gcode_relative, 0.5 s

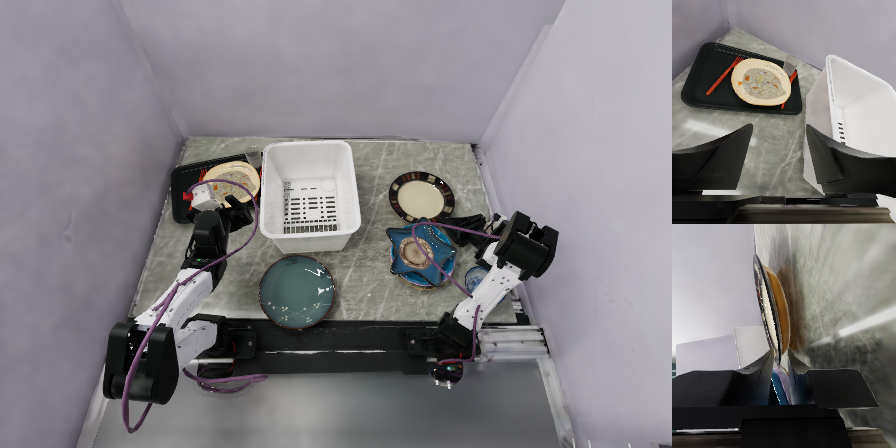R 375 -381 37, 86 40 -31, -25 -19 -95, 23. L 343 292 161, 96 10 -25, 19 -93 33, 86. Camera -174 17 959, 51 -3 -86, -1 -100 3

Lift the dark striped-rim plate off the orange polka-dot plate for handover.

T1 G91 G1 X6.5 Y4.0 Z-2.2 A0.0 B0.0 C0.0 S23.1
